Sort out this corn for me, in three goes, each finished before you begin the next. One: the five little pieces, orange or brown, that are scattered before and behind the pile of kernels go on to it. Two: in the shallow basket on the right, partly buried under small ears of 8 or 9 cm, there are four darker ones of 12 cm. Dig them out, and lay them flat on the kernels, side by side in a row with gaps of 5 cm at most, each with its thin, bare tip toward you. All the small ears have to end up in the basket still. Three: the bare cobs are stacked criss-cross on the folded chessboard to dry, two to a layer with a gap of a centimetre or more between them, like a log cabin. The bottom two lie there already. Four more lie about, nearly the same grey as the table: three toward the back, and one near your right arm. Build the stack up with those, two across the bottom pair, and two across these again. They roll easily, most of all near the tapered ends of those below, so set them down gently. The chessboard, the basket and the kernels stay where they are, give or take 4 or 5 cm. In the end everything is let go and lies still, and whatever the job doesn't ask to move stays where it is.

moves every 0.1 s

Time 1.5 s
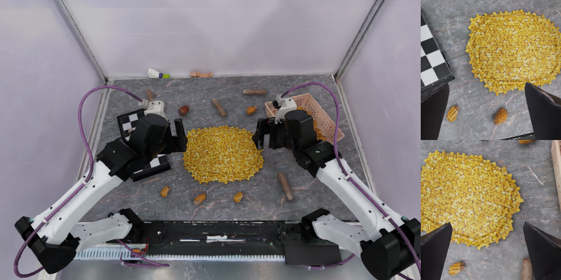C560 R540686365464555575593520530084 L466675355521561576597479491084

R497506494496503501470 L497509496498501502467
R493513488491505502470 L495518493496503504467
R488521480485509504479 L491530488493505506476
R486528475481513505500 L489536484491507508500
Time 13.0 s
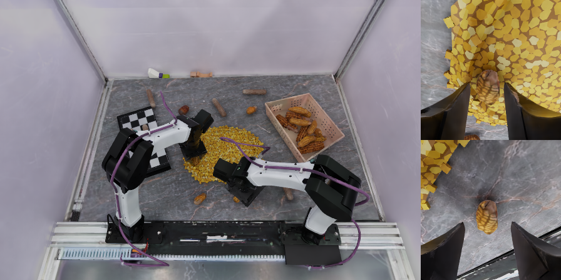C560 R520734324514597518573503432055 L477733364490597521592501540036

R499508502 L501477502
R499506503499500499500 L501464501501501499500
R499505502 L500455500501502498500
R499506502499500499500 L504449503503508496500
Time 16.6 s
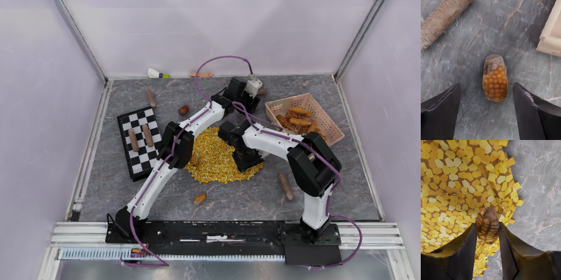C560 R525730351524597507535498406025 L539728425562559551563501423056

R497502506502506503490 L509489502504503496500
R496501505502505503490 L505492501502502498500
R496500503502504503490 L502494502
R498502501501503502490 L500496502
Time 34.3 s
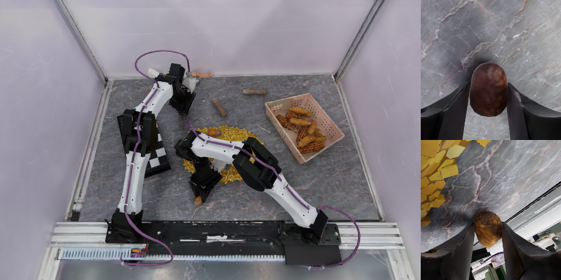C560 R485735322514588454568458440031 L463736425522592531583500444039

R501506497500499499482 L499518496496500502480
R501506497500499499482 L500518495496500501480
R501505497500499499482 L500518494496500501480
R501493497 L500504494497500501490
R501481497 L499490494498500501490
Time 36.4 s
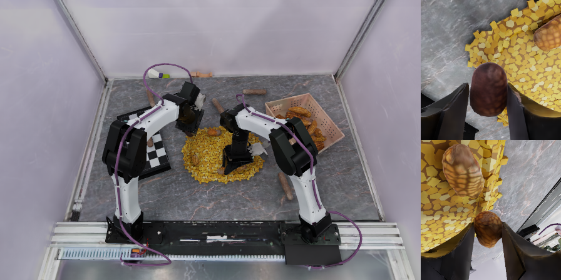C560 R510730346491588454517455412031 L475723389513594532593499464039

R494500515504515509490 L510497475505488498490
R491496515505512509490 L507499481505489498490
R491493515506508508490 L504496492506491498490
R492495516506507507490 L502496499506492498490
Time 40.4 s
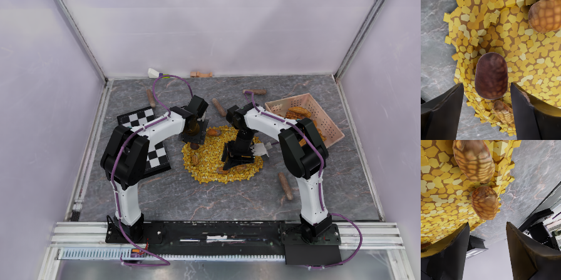C560 R508725351476589461510462408043 L477728380506594535598502478051

R509460514515490511500 L499436506504496497500
R517472516516485511500 L491443509503493498500
R522480519517482510500 L482450514503491499500
R525485522519480509500 L473463522502489500500
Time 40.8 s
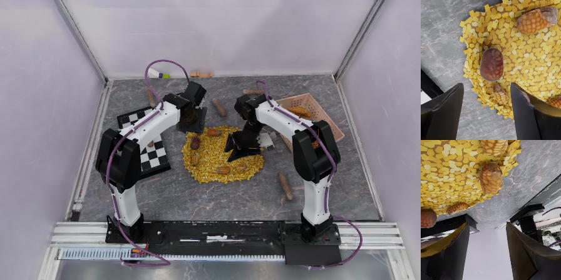C560 R512715356469590471524478405043 L476710384507592539598500482051

R526486523521478508500 L467472529503489500500
R526486524522476507500 L465484532503489500500
R526486526523475506500 L466495534503490500500
R528487527523474504500 L468506535502491500500
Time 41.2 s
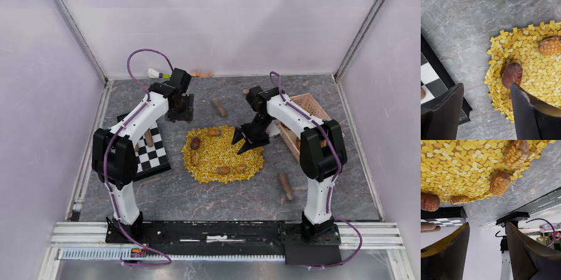C560 R520711363466592480543496410043 L466705393503590543600500494051

R530489526523474503500 L470510537502492501500
R531490526522474501500 L471509541504493500500
R531491525522474500500 L473506545507494499500
R531492526522473499500 L472504546508494499500
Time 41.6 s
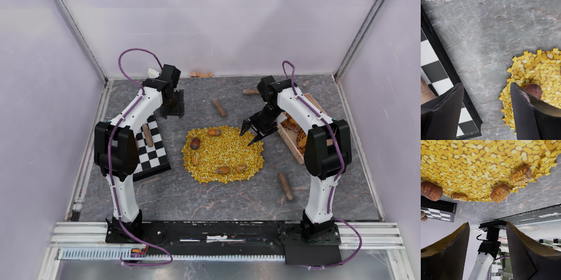C560 R527708369466593489559512420043 L457709401498591542600501502051

R531494526521473499500 L472504547508494499500
R532495527520473498500 L473504548509494498500
R532498527520474497500 L473505548509494498500
R532501527519474496500 L472505547509494498500
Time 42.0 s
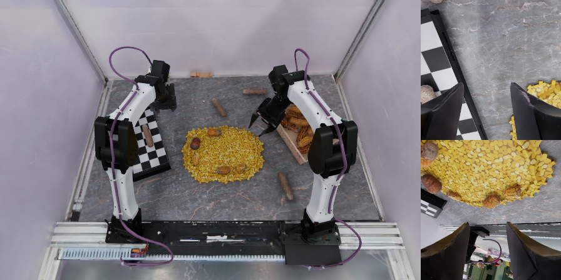C560 R537702377466594501577528442043 L447713413495589546599500511051

R532504527518474495500 L472505548509494498500
R532504529518473495500 L472504548509494498500
R532504531518474494500 L472505548508494498500
R533503531518474494500 L472505547508494498500
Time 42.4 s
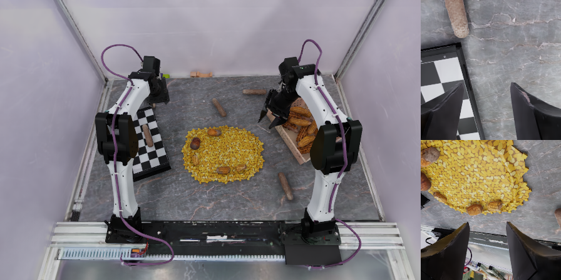C560 R545700383466594507587534463043 L439715423492587549598499518051

R533503530518474493500 L471505546508494498500
R533503530518474493500 L471507544508494497500
R533503531518474492500 L471507543508494497500
R533503532518474492500 L472509543508494497500
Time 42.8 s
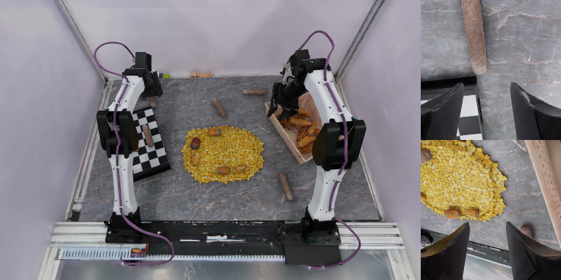C560 R555697390467593516594534493043 L428719436488584553596497526051

R533504533518474491500 L472510541508494497500
R533508533517474491500 L479513533507494497500
R534511534516474490500 L484516524506495496500
R533518534516473490500 L492511515504497496500
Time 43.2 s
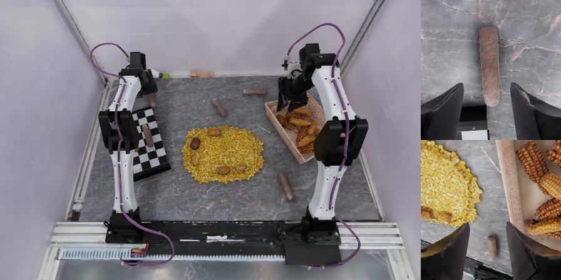C560 R563696396468592522594529516043 L422724443486582555595496531051

R532524533515473490500 L497503514505498497500
R527533530514472490500 L499498513505499497500
R522537530514472491500 L500495513506499497500
R514532525512478493500 L500495513506499497500
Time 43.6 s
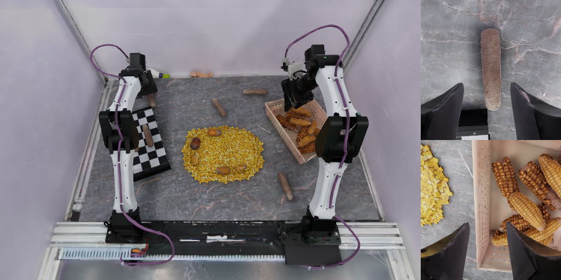C560 R571702402470592523589519541043 L421725444486582555595496532051

R509534520510481494500 L500496513505499497500
R505533518510483495500 L499497511504499498500
R504532517509485495500 L499498508503499499500
R504527517509487496500 L498500502
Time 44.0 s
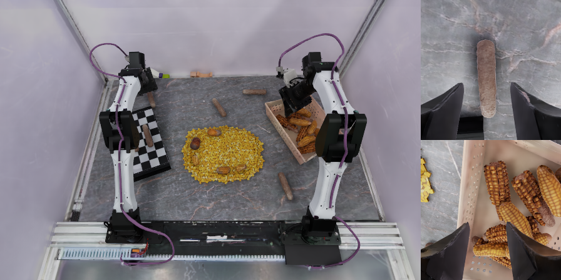C560 R573711403470593521581513558043 L421724447487580559594492532051

R503517518509490497500
R502516516508492498500
R501516514507493498500 L500502498
R500519512506493498500 L500502497
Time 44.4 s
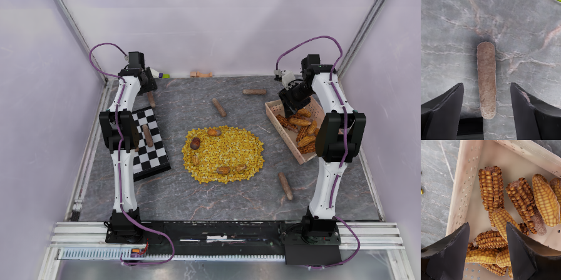C560 R573713404470593523576509564043 L421724447487580559594492532051

R500518511506493498500 L500502498
R500517512507493498500 L500502498
R500515512507494498500 L500502497
R500511512506496499500 L500502497
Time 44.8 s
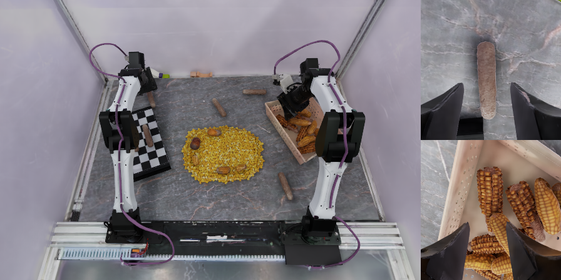C560 R574717404470593522573508568043 L421724447487580559594492532051

R500506512506497499500 L500501498
R500505512505498499500 L500497500
R499504511505499500500 L500495501
R499505510505499500500 L500495501
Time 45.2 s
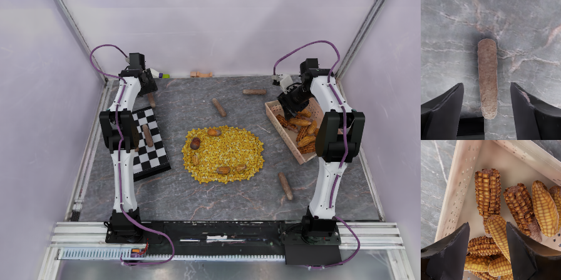C560 R574718405470593523571506570043 L421726447487580558594492532051

R500505509504500500500 L500495501
R500504506 L500495501
R500501505 L500495501
R500501502 L500496501
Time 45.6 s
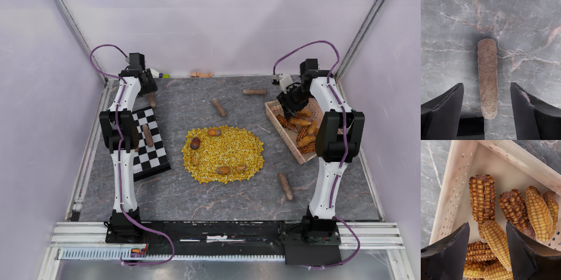C560 R574718407470592527571503570043 L421726447487580558594492532051

L500496501
R499501498 L500496501
R500501498 L500496501
L500496501
L500496501
R499501498 L500496501
R499501498 L500496501
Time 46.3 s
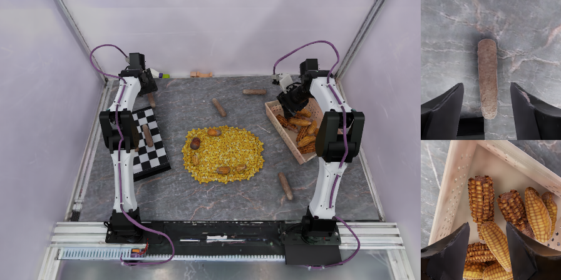C560 R574719407470591527571503570043 L421725447487580558594492532051

L500496501
L500497500
hold
hold
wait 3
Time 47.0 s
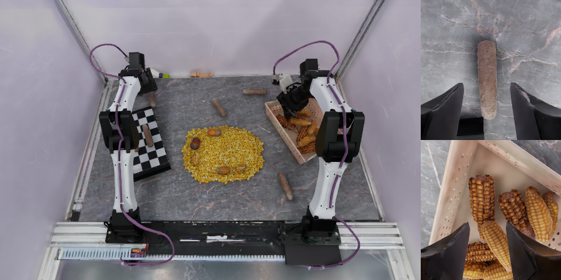C560 R574719407470592526571503570043 L421725447487580559594492532051

hold
R500507499498499500500
R499513498497499500500
R499519497496499500500
R499523496495499500500
R499525496495499500500
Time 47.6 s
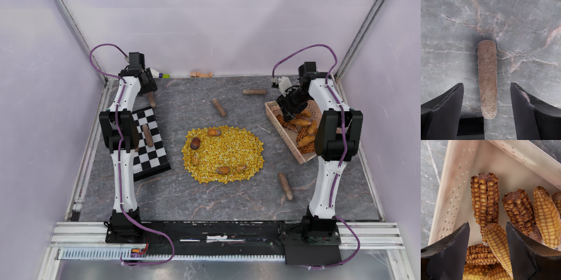C560 R574723405470593522571507570043 L421725447487580558594492533051

R499522498496499499500
R499516500
R499514502499499499500
R499513502499499499500
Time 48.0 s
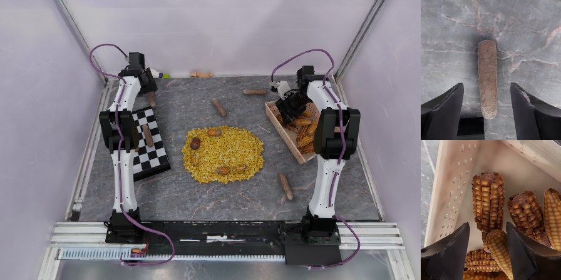C560 R574727404470593519571509570043 L421725447487580558594492533051

R499514502
R499514501498498499500
R498513500
R498512500
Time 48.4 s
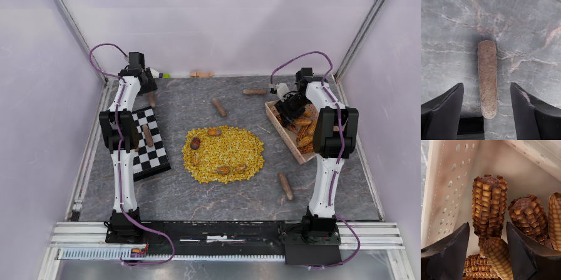C560 R574731404470594517571511569043 L421724447487580559594492533051

R498512500499498499500
R498509501 L500502499
R498508502 L500502499
R498506502 L500502499
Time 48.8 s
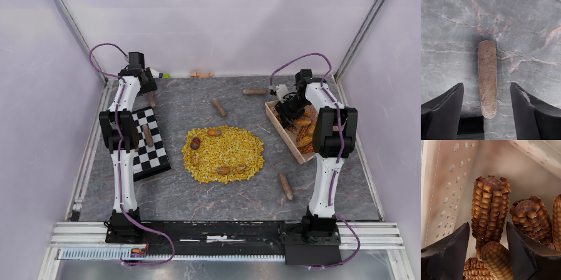C560 R574732403469594516571512569043 L421724447487580559594492533051

R498505502 L500502499
R498504502 L500502500
R498505502
R499504502
